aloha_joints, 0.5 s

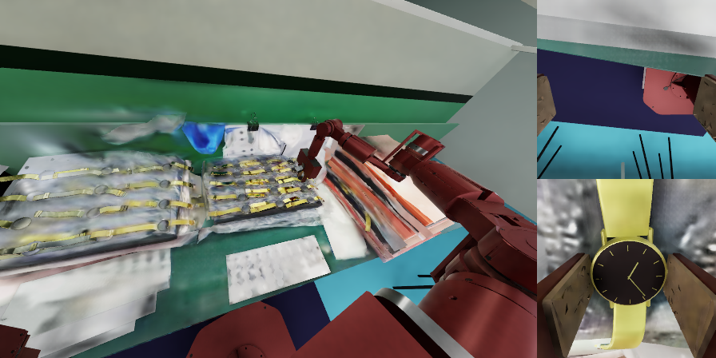R joints -1 45 26 -57 72 93 -71, 605 -522 136, 1 0 -100, 99 -17 1, 38. L joints 36 71 -64 -111 -55 138 -52, 364 415 114, -19 -2 -98, 1 -100 2, 74. Base. Head -28 50. Camera 220 -36 683, 57 -41 -72, -44 -88 15
[0.620, 1.235, -1.112, -1.934, -0.957, 2.413, -0.911, 1.00, -0.025, 0.787, 0.451, -1.002, 1.264, 1.618, -1.247, 0.51, 0.000, 0.000, 0.000, -0.487, 0.872]

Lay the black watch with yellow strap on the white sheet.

[0.620, 1.235, -1.112, -1.934, -0.957, 2.413, -0.911, 1.00, -0.014, 0.787, 0.448, -1.006, 1.264, 1.638, -1.244, 0.37, 0.000, 0.000, 0.000, -0.486, 0.871]
